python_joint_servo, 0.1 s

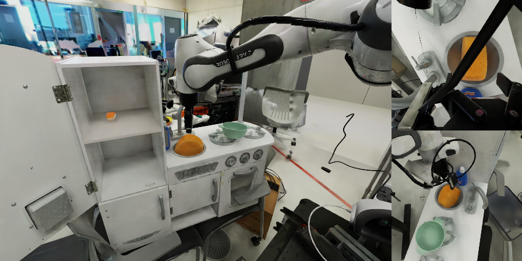R joints -27 48 43 -76 -43 116 -27, 769 -4 111, 16 -14 -98, -73 65 -21, 79. Camera 216 425 426, 69 -58 -43, -64 -77 0
arm.servo_j([-0.479, 0.830, 0.750, -1.327, -0.758, 2.026, -0.464])
arm.gripper.move(0.079)

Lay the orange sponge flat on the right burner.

arm.servo_j([-0.486, 0.827, 0.750, -1.341, -0.764, 2.039, -0.466])
arm.gripper.move(0.080)
